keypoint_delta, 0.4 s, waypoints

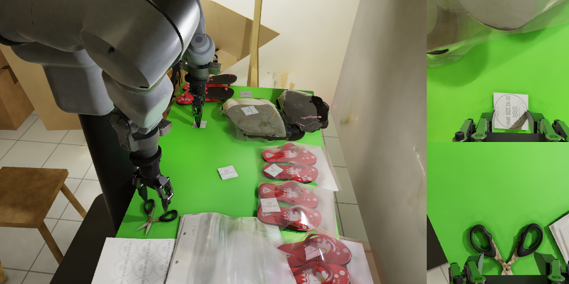R -155 701 579, 0 100 0, 87 0 -49, 66. L -53 735 998, 0 100 0, -9 0 -100, 43. Camera 748, 0 64 77, 100 0 0

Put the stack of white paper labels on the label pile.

R500500500496500502504500498 L501468500500500504499500495
